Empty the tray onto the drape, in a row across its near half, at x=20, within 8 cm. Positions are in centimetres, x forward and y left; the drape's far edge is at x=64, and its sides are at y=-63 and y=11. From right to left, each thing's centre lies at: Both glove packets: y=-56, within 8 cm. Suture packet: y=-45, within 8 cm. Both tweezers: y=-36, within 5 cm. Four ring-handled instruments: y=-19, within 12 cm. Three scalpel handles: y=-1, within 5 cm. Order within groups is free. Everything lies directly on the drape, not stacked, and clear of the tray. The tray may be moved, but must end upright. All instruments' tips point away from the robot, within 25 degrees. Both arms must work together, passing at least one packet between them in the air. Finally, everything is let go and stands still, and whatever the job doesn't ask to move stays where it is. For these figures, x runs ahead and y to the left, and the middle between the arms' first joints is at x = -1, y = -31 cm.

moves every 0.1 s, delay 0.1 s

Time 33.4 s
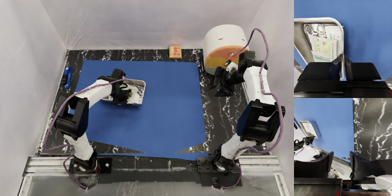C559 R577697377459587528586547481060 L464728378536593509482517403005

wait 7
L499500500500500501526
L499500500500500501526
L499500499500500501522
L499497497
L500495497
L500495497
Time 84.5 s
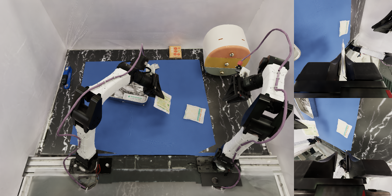C559 R589693363445582514583555503031 L521699368577563494563423490008

L566506475505488491493
L566508478505487491493
L566511480505487491493
L567516481504486491493
L567525481503486491493
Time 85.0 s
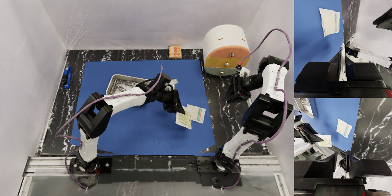C559 R589693363445582514583555503031 L546704350582557497557418491008

L565532480502486493493
L551533487502487493493
L540529496503488493493
L524526508504488493493
L513526515504489493493
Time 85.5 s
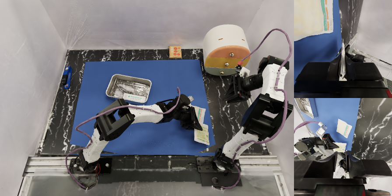C559 R589693363445582514583555503031 L564720337583556499556417495008

L506521516504491494493
L503517513504493495493
L502510511504493496514
L501508510503494497511
L499510509503494498522
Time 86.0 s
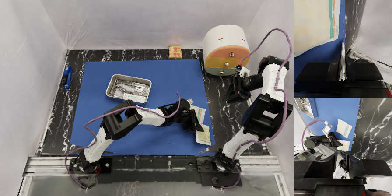C559 R589693363445582514583555503031 L566726339585553503553415496018

L498512508502494498512
L498510508502494498509
L498507508502494498500
L498503508502494498500
L498501508502494498500
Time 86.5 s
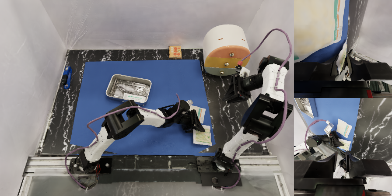C559 R589693363445582514583555503031 L566729339585553503553415496030

L498502508502494499500
L498502507502495499500
L498501506502496500500
L498502505502497501500
L498502503
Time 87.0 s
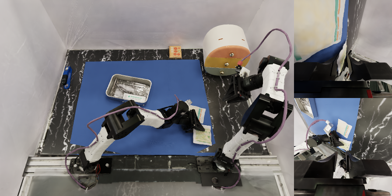C559 R589693363445582514583555503031 L566729341586550506550414497030

L498502502
L498502501
L498502500
L498502500
L498502499
L498502499
L498502499
L498502499
L498502499
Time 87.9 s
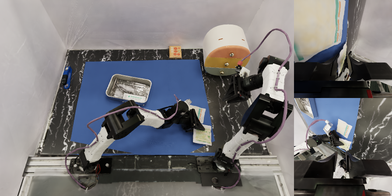C559 R589693363445582514583555503031 L566729341586550508551414497030

L498502499
L498502499
L499502498
L499502498
L499502498
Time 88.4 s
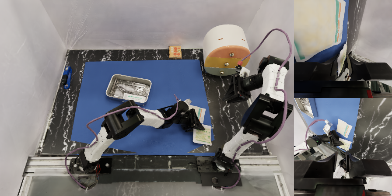C559 R589693363445582514583555503031 L566729342586551509551414496030

L499501498
L499501498
L491501498
L483501499
L475501499
L473501501
L473500502
L474500502
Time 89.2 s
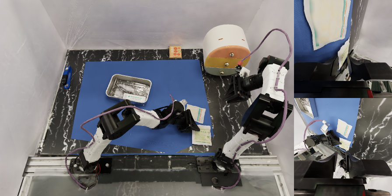C559 R589693363445582514583555503031 L558729341584553509553415496029

L477488502
L481477501
L486459501499501497500
L491441501499502495500
L477442516504514496500
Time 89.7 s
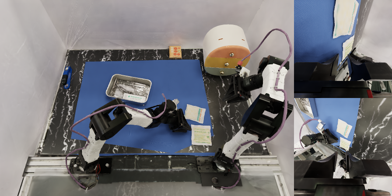C559 R589693363445582514583555503031 L548726342581558510559419499029

L460450531509526498500
L445464545512535500505
L438473548514541502505
L436479537514547503506
L436487528512551505500
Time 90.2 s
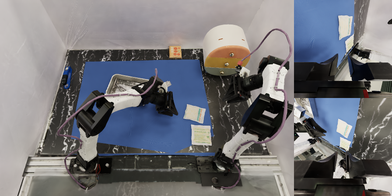C559 R589693363445582514583555503031 L527713363577564497561426471035

L432495523510552507500
L427497523508550507500
L425495524514548505500
L425492525520547501500
L425492527527545499500
